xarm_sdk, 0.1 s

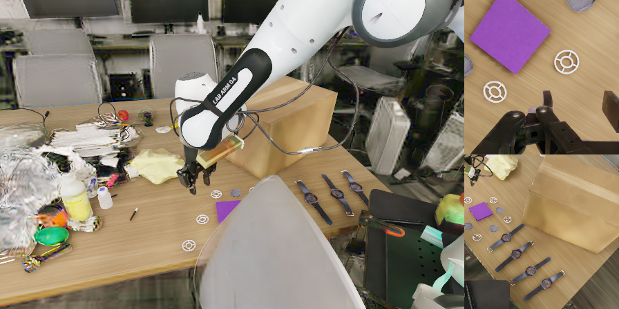R 674 -29 131, 0 0 -100, 27 96 0, 48. Camera 309 544 700, 35 -76 -55, -90 -43 3
arm.set_servo_cartesian([674.2, -28.7, 131.3, 180.0, 0.0, 164.6])
arm.set_gripper_position(502)

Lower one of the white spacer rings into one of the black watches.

arm.set_servo_cartesian([672.2, -26.6, 105.6, 179.9, 0.0, 164.6])
arm.set_gripper_position(554)
